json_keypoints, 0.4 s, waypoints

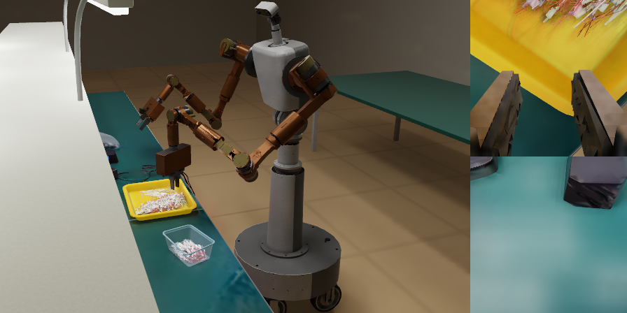R 642 -417 194, 66 3 -75, 3 -100 -2, 84. L 619 228 125, 1 0 -100, -81 -59 -1, 19. Base. Camera 993 1942 879, -32 -88 -34, -94 34 0
{"right": {"points": [561.9, -420.4, 283.3, 640.3, -365.0, 194.6, 643.1, -468.6, 192.9]}, "left": {"points": [617.8, 228.5, 245.3, 603.0, 217.0, 125.2, 634.4, 239.9, 125.4]}, "base": [0.0, 0.0, 0.000]}

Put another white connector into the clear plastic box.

{"right": {"points": [561.9, -420.4, 283.4, 640.3, -365.1, 194.6, 643.0, -468.7, 193.0]}, "left": {"points": [580.0, 128.5, 184.2, 564.7, 116.9, 64.1, 594.6, 141.3, 64.2]}, "base": [0.0, 0.0, -0.002]}
